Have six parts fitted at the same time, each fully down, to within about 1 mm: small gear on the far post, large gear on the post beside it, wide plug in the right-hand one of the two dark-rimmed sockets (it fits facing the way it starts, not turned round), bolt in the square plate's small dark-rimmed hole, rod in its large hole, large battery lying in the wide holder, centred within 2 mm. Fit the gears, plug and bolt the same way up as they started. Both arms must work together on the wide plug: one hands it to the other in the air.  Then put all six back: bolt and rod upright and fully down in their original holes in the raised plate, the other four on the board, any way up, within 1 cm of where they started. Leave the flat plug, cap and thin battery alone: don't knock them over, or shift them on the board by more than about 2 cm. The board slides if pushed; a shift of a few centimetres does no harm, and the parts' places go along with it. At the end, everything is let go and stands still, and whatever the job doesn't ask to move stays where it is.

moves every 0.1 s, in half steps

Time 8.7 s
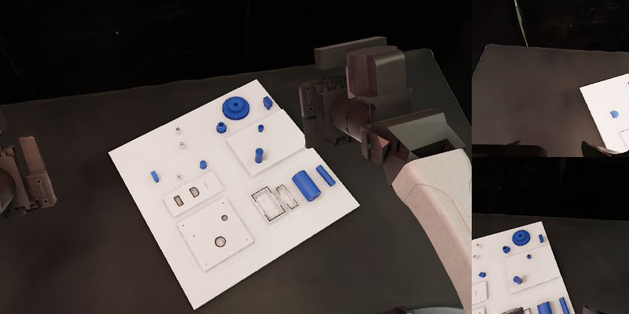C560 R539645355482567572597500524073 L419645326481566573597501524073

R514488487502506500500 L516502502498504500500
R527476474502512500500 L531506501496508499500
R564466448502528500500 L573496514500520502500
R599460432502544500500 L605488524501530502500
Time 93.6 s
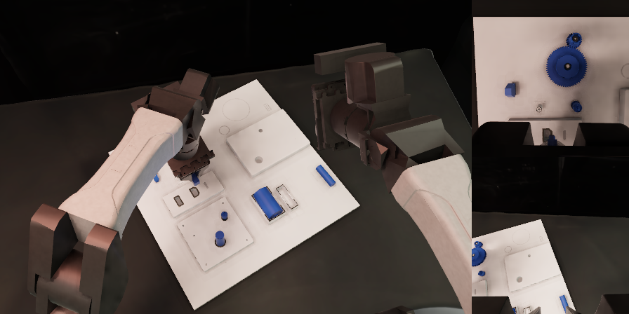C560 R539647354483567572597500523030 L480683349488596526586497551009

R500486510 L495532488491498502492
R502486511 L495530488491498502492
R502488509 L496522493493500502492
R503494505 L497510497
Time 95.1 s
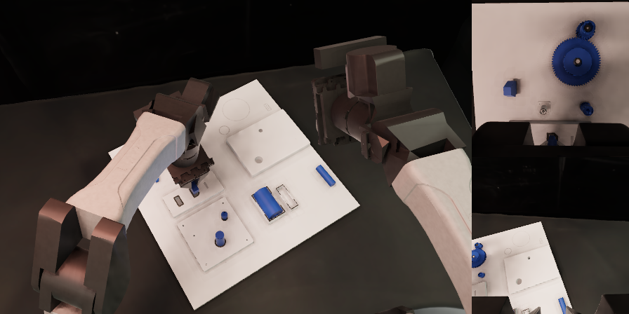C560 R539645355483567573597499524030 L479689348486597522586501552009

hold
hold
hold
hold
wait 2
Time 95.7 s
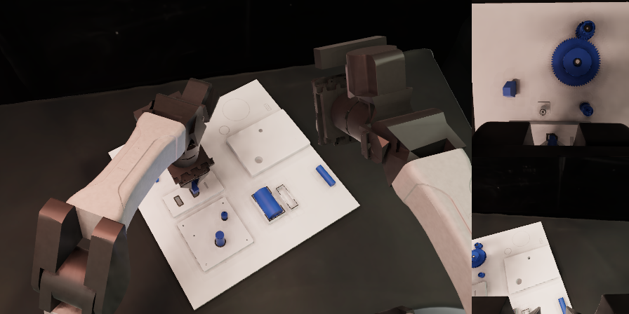C560 R539645355483567573597499524030 L479689348486597522586500552009

hold
L499506498498500501492
L497510497495500503492
L495508495
L495504497
L495502495495500503492
L494502492
L498500491
L500500492
L502498490
L504498491496502501492
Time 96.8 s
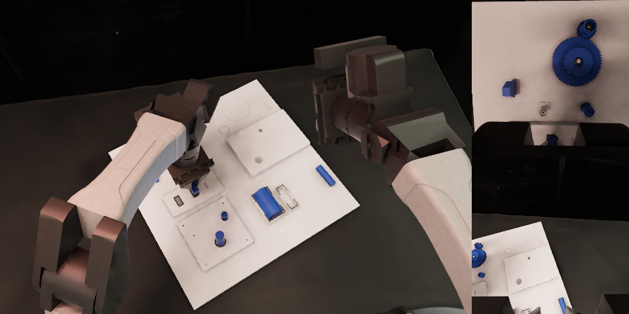C560 R539645355483567573597499524030 L479690347486597521586501552009

L503500495494502499492
L504502499493502496492
L501504504491500494492
L500504508492500492492
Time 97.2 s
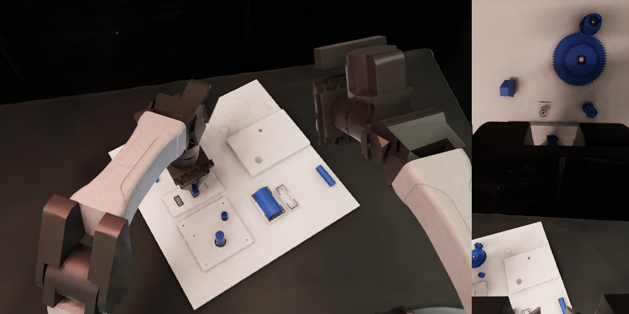C560 R539645355483567573597499524030 L479692347488598517585501552009

L500502508492500490492
L502502509492502490492
L500502508496502493492
L500500508497504495492
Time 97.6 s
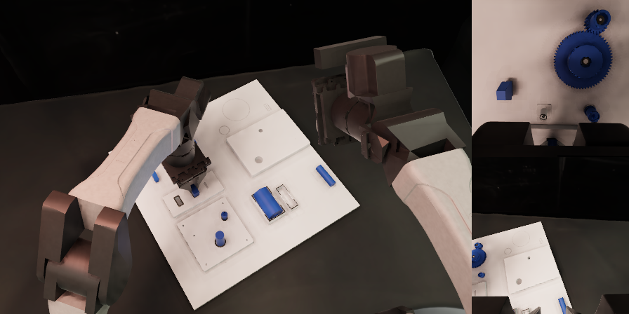C560 R539645355483567573597499524030 L479692347493599513584499554009

L499500504
L499500506
L499500504
L499500504
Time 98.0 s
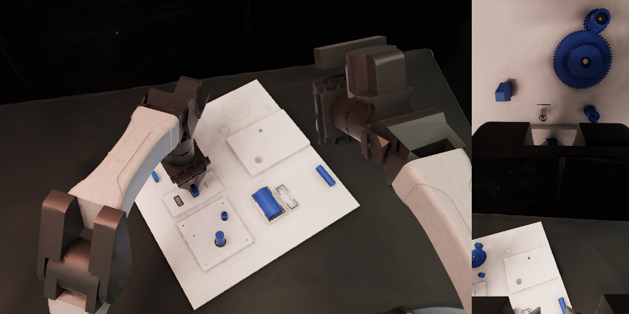C560 R539645355483567573597499524030 L479692347494599512585499553009

L499500504
L499498504
L499498504
L499498504
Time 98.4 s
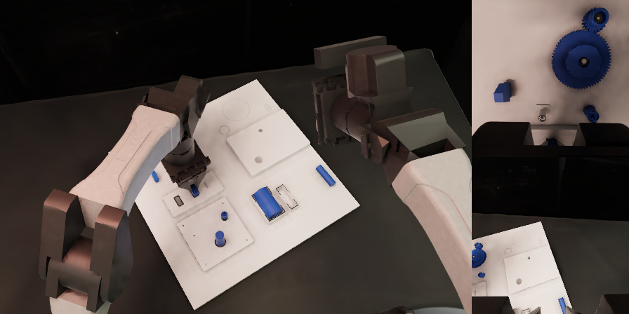C560 R539645355483567573597499524030 L479692347494599511586499552009

hold
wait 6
L500490502504500499517
L501480502504500499517
L502472507507500498516
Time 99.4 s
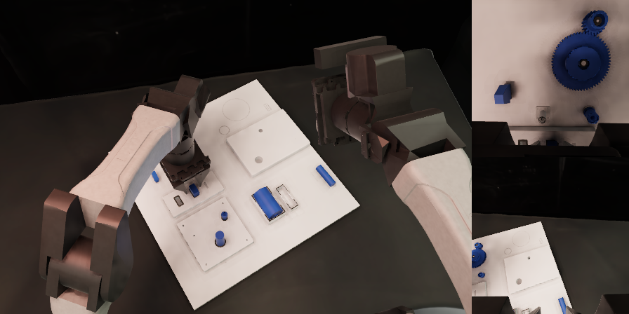C560 R539645355483567573597499524030 L479692348493599512586499552028

L506464510507500496500
L507450506510500494500
L504438501510500494500
R485492511501500502500 L500396492514502495500
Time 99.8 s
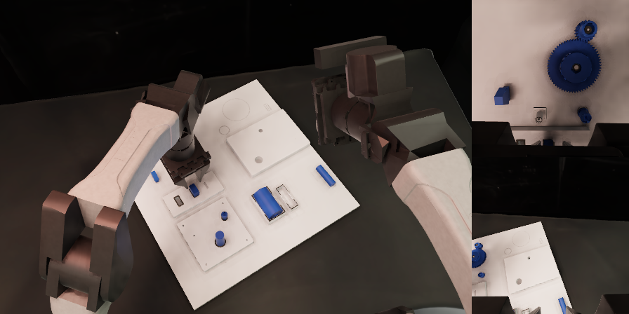C560 R539645356483567573597499524030 L479690349493599514586499552027

R469480519505498503500 L498348493522504495500
R430490532501496502500 L465320483536510503500
R397502541500494500500 L433306471549516510500
R373522549496494499500 L391322449551520517500
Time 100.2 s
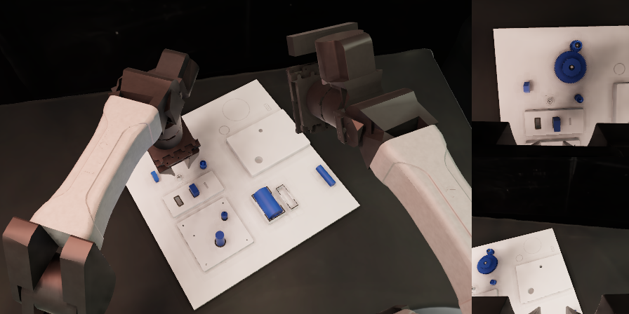C560 R527644361479567571596500529030 L473668347492595530588493547027

R367532554492496498500 L361352435548520524500
R367536554492498498500 L342394424540522528500
R368538552494498499500 L337418419537524532500
R368544550494498499500 L340438413536526531500
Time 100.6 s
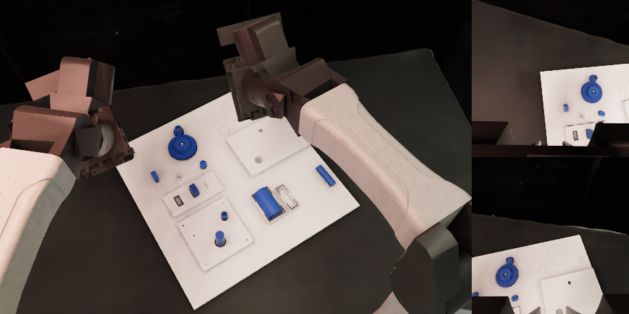C560 R504652370476572566594500534030 L447650340483582555591492540027

R368548550494498499500 L345446410533528533500
R371560549493496496500 L370462417528530529500
R376572544493496496500 L399476426523532524500
R383588541494494499500 L443500447511530515500
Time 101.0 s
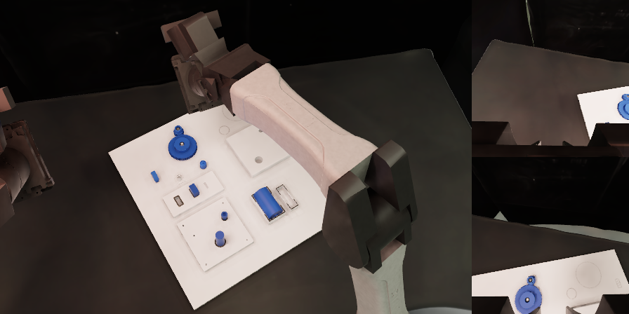C560 R482662380474575561593501538030 L421642330475567570594499535027

R388600536494494499500 L472518462502528509500
R413606528494494499500 L503518480500524502500
R432606518494494499500 L514512483500520500500
R463598501493494496500 L520502486502516499500
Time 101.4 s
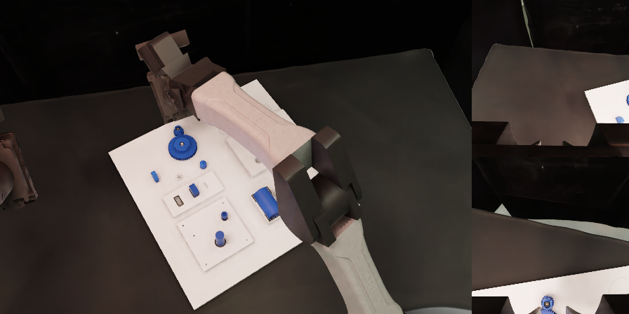C560 R471680385474578557592500540030 L417644328478567571596502528027

R482588489491496494500 L518502484503512497500
R487564485491496494500 L516502483503508497500
R492556482491496494500 L516502483503506497500
R492550482493496494500 L514498487502506499500
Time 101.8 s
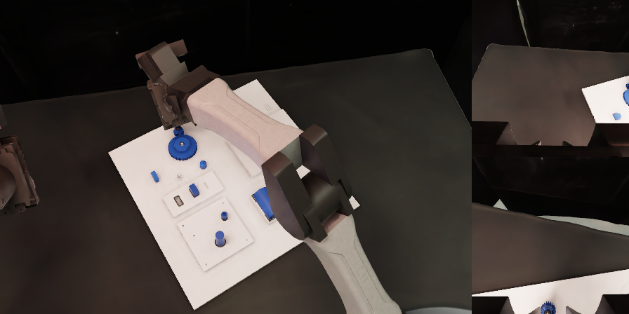C560 R470686386476579556592500540030 L418645327480566572597501525027

R492542482493496496500 L510498492
R492536482495496497500 L507500498
R492536482495496497500 L504502499
R492536482495496497500
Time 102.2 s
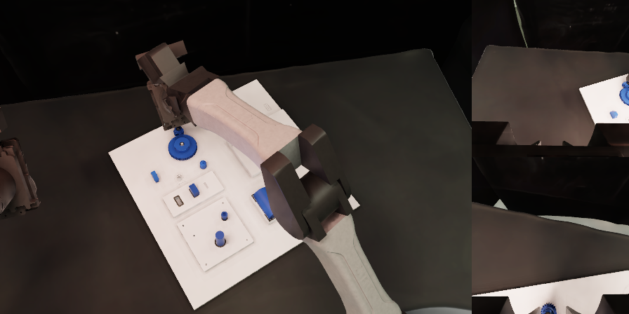C560 R470687386475579556591500540030 L419644326482566573597501524026

R495536480493496494500
R495536480493496494500
R495534480495498495500
R498526483495498497500
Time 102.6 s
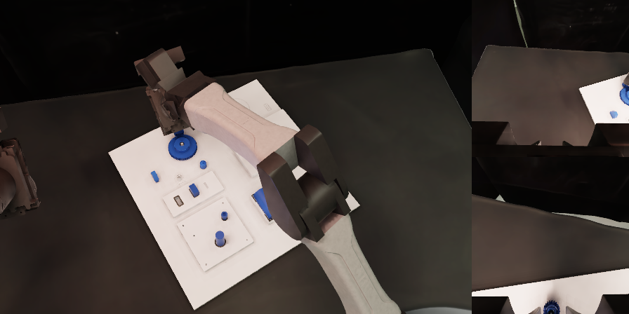C560 R469690384476581554591499542030 L419644326482566573597501524026

R498514491
hold
R501496502
R501496502
R501496504
R501496502
R501496502
R501496502
R501496502
R501496502
R501496502
R501496502
R500496502
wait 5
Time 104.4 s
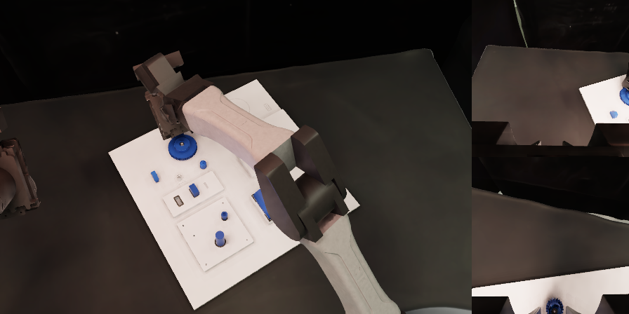C560 R469692383476581553591499542030 L419644326482566573597501524026

R500496502502500500469
R501496502502500500469
R501498502502500500484
R502498500500500500488
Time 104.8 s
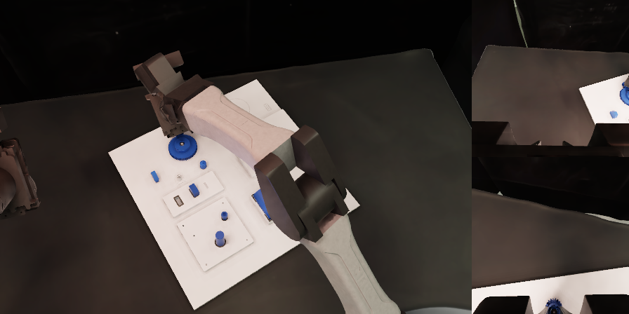C560 R469692383476581553591499542012 L419644326482566573597501524026

R500498500500500500488
R500498498500500500488
R502476499501500502490
R502452499505500503490
R498424501510500509490
R494394509516500512490
R500360508513500514490
R509340506512498511490
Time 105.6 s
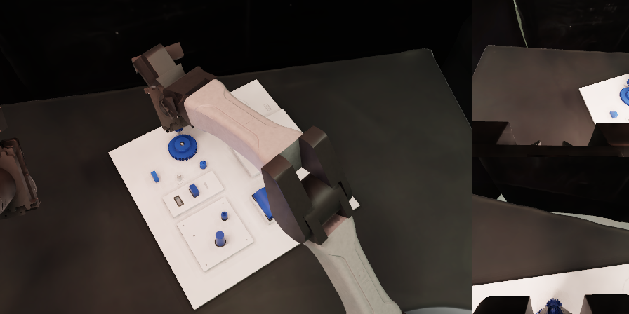C560 R469683382476581554591499542012 L419644326482566573597501524026

R554388515512492509490
R603446523511488507490
R635512519505486497490
R639564513497484489490
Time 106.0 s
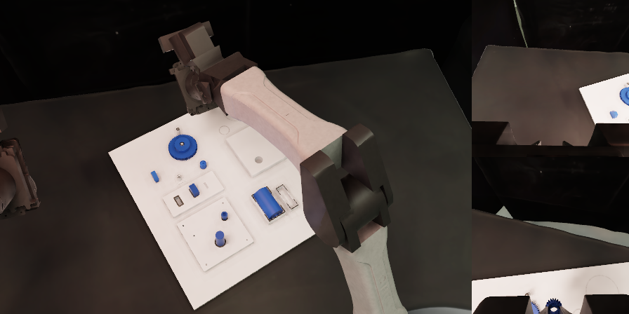C560 R484676387471576558590501544012 L419644326482566573597501524026

R587588499491482487490
R542586488490480489490
R503552488495482495490
R496540491495488497490
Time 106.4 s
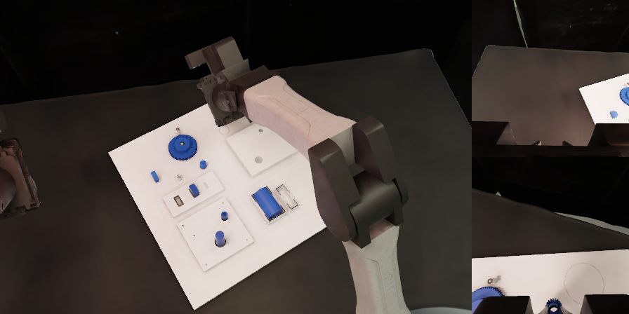C560 R493686387470579553587500549012 L419644326482566573597501524026

R500536492495492497490
R502538492495496495490
R504534493495496495490
R504530493495498495490
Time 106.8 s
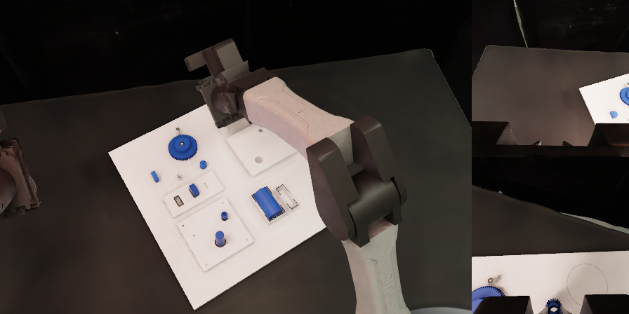C560 R492688387469580552586500550012 L419644326482566573597501524026

R504528493495498495490
R504528493495498495490
R504526493495498495490
R503524495495498495490
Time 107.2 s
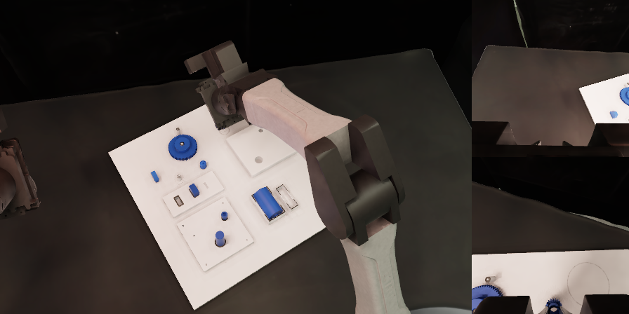C560 R493690386470581551586500551012 L419644326482566573597501524026

R503514495
R501506496
hold
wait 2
R500498498500500500538
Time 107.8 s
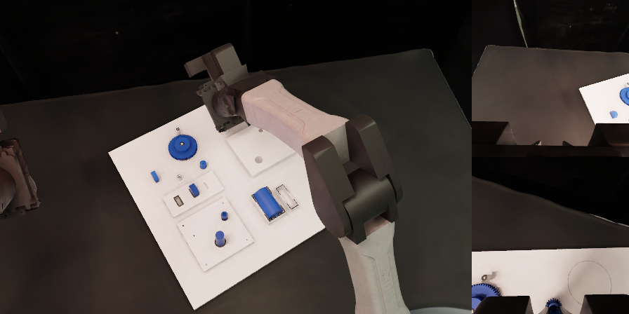C560 R493691386471581550586499551015 L419644326482566573597501524026

R500498498500500500538
R500498500500500500532
R500498500500500500510
hold
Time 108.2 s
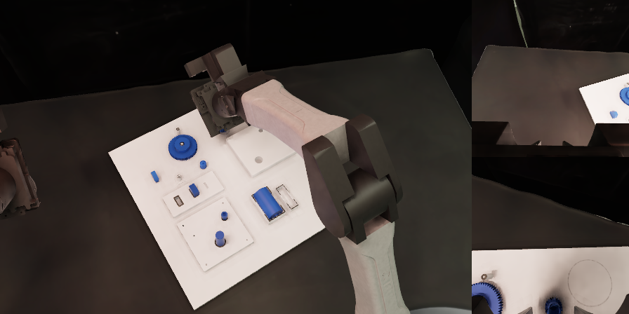C560 R493691386471582550586499551050 L419644326482566573597501524026

R498496501
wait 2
R498496501
R498496501
R498496501
R500472502505500503500
R500446500509500506500
R497396505514500510500
R493346511519500513500
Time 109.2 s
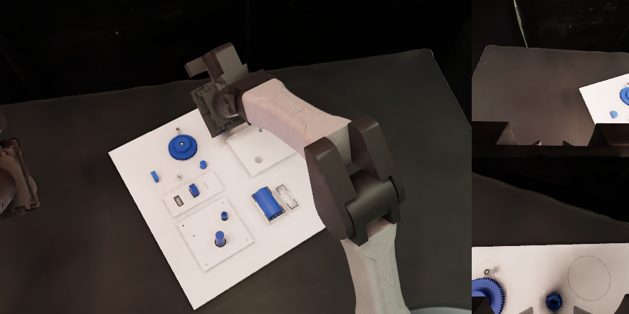C560 R494689384472583548586499551049 L419644326482566573597501524026

R475322510519496513500
R454312509519490513500
R416360483516486510500
R388414460514482510500
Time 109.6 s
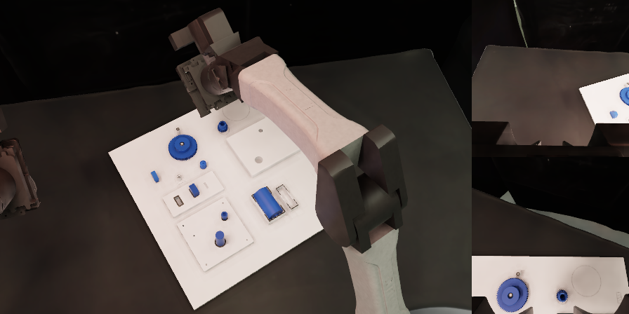C560 R486668382467580550583499556049 L419644326482566573597501524026

R392506447507482506500
R414578448500484502500
R458614471497490497500
R491628479491494494500
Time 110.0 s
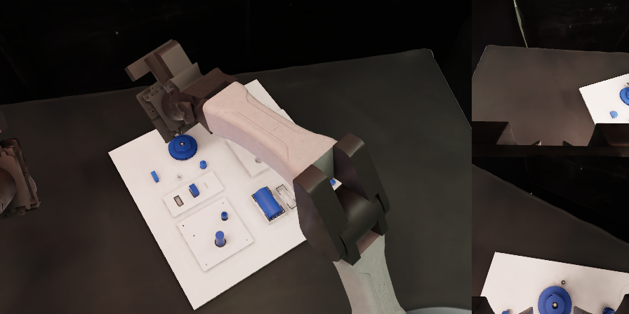C560 R470677374458577548575499566049 L419644326482566573597501524026

R505604495491498494500
R508576500491500494500
R507546504495500497500
R506532508
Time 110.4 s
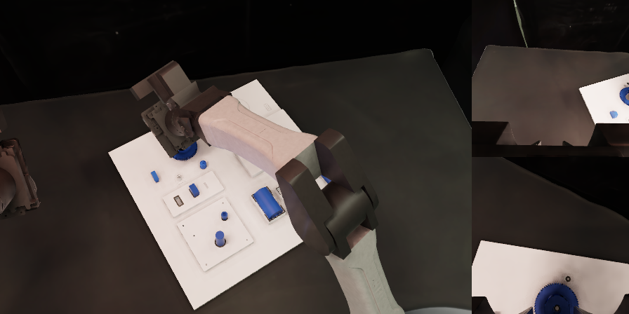C560 R470688373461580545575499566049 L419644326482566573597501524026

R507526506498502500500
R507526504
R507524504
R507520504
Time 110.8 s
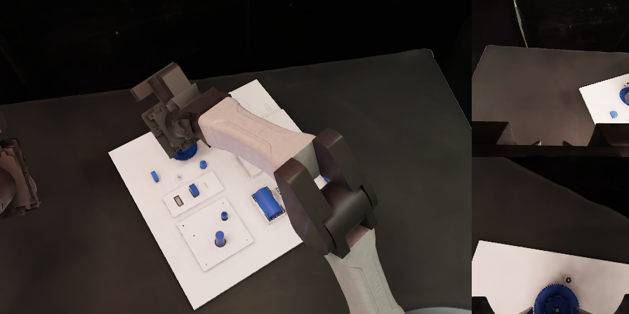C560 R470689373461580545575499567049 L419644326482566573597501524026

R507518504
R509516504
R509516504
R506514501
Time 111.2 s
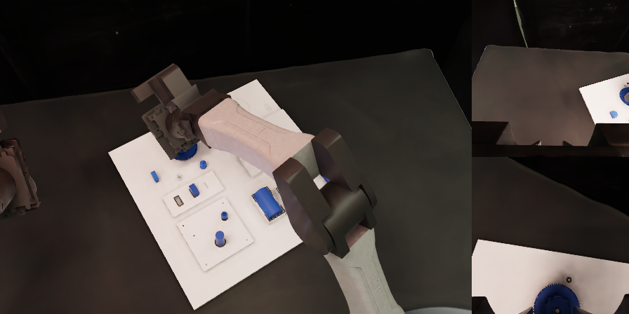C560 R470690373461580545575499567049 L419644326482566573597501524026

R503510503
R503504503
R503500503
R501498502
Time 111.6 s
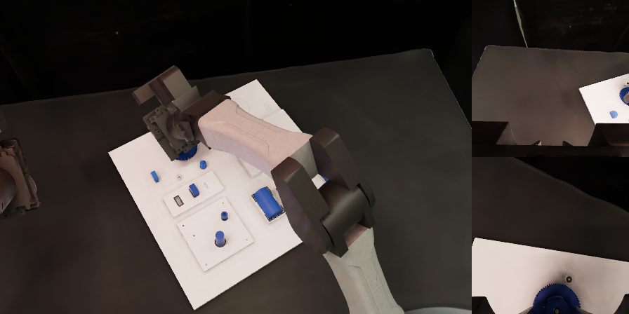C560 R471691373461581544575499566049 L419644326482566573597501524026

hold
hold
hold
hold
R501498502500500500460
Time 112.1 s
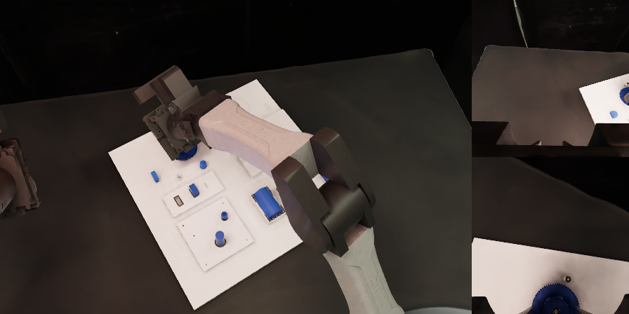C560 R471691373461581544575499566042 L419644326482566573597501524026

R503498505500500500460
R503498505500500500466
R498498500500498500471
R500498500500498500471
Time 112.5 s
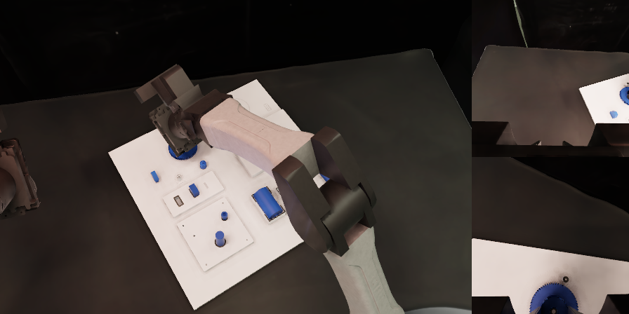C560 R471691373461581544575500566030 L419644326482566573597501524026

R500498500500498498471
R500476500504500501490
R500454500505500503490
R497424505511500507490
R491394512516500512490
R496352516518500513490
R504314517518502513490
R544346556514512510490
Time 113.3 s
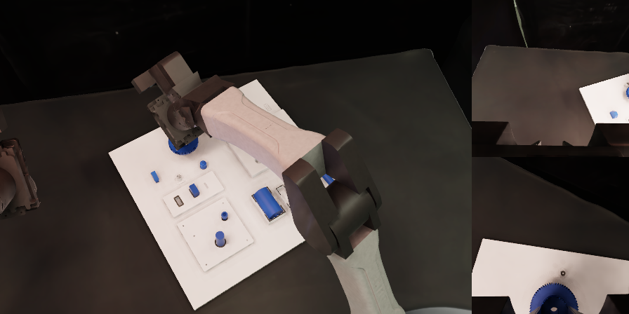C560 R473681373462582544575500566030 L419644326482566573597501524026

R575396597516522510490
R607452619513528507490
R620492616508530502490
R602534595502526499490
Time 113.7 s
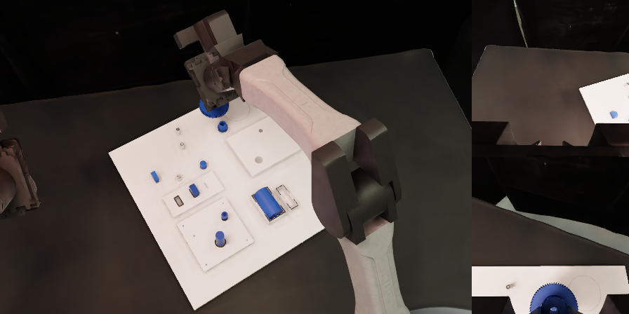C560 R492675391468579553586500551030 L419644326482566573597501524026

R582572576499522498490
R551576545497514497490
R526572521497510495490
R508552502495504495490
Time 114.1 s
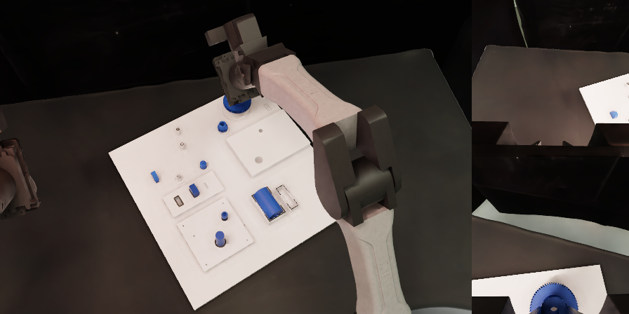C560 R501687400473580554590500544030 L419644326482566573597501524026

R499536498
R497522497
R497514497
R497510497
